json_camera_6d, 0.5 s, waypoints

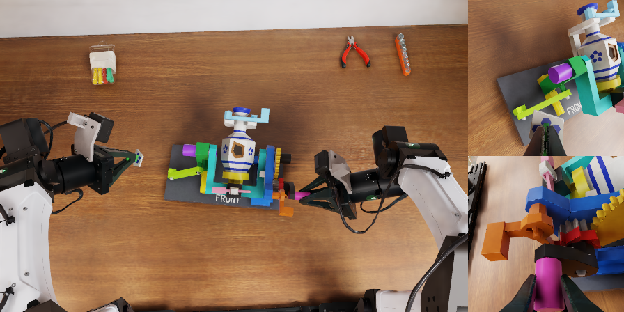R 143 81 779, -88 22 42, 9 -80 59, 17. L -201 4 751, 66 -22 72, 75 31 -59, 3. Camera 906, 1 -36 -93
{"right": {"position": [0.143, 0.081, 0.779], "rotation": [-0.468, -0.556, -0.687, 0.088, -0.803, 0.590], "gripper": 0.017}, "left": {"position": [-0.201, 0.004, 0.751], "rotation": [0.094, -0.927, -0.364, 0.748, 0.307, -0.588], "gripper": 0.003}}

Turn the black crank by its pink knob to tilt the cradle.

{"right": {"position": [0.142, 0.091, 0.786], "rotation": [-0.476, -0.550, -0.687, 0.080, -0.805, 0.589], "gripper": 0.004}, "left": {"position": [-0.201, 0.004, 0.751], "rotation": [0.094, -0.927, -0.364, 0.748, 0.306, -0.589], "gripper": 0.000}}
